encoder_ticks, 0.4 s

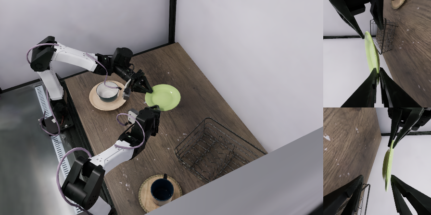R joints 32 81 49 9 -13 -95, 355 -43 220, 65 66 -38, 26 27 93, 55. L joints -17 88 56 8 40 105, 382 70 229, 48 -82 -32, -17 27 -95, 6. Camera 38 -725 1232, 28 55 -79, 89 -45 0
2412,2974,2609,2154,1900,962,55,1854,3050,2685,2133,2500,3244,6

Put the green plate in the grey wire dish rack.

2416,2993,2628,2193,1914,952,52,1854,3050,2685,2134,2500,3244,0
